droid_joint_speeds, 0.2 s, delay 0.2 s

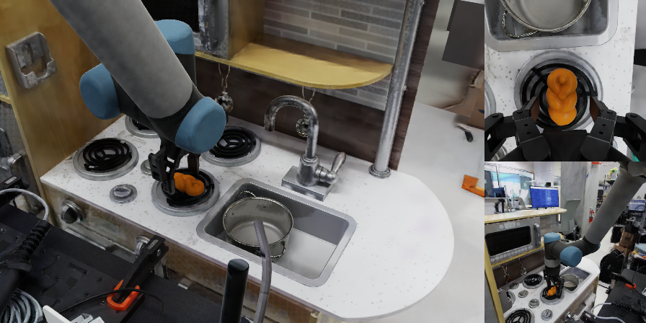R joints -190 -43 105 -152 -90 -277, 605 33 47, -1 0 -100, -100 4 1, 62. Camera 21 -460 701, 66 40 -63, 52 -85 0

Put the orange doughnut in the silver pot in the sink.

[0.00, 0.00, 0.01, -0.01, 0.00, 0.00, 0.27]
